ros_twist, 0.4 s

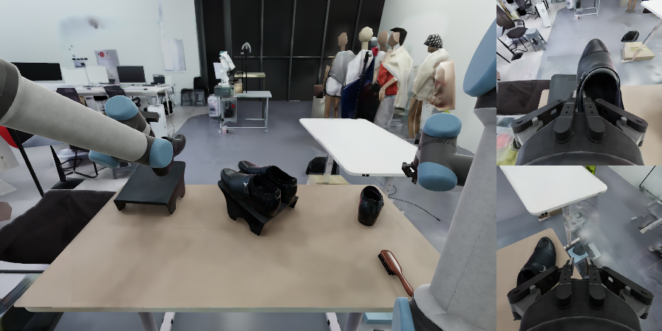R 592 -600 171, 44 -37 -82, -55 -83 8, 25. L 727 368 225, 68 4 -74, -1 -100 -7, 8. Camera -120 2 583, 90 0 -45, 0 -100 0

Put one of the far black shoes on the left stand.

right_twist: {linear: {x: 0.000, y: 0.000, z: 0.000}, angular: {x: 0.00, y: 0.00, z: 0.00}}
right_gripper: {position: 0.025}
left_twist: {linear: {x: -0.068, y: 0.230, z: -0.092}, angular: {x: 0.09, y: -0.13, z: -0.06}}
left_gripper: {position: 0.000}
